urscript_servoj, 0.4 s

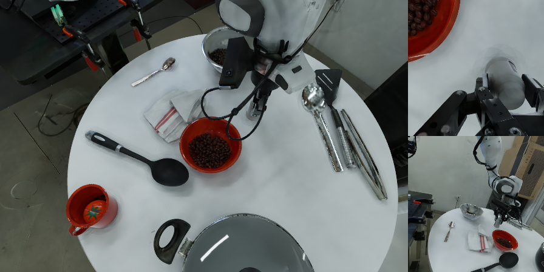R joints 10 56 -5 -87 8 143 -28, 690 72 68, -1 1 -100, -50 87 1, 39. Camera 812 -285 579, -30 34 -89, 75 67 0
servoj([0.1811, 0.9852, -0.0954, -1.5112, 0.1424, 2.4929, -0.4876])
rq_move(134)

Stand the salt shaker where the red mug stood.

servoj([0.1916, 1.0500, -0.1068, -1.4469, 0.1390, 2.4946, -0.4603])
rq_move(255)
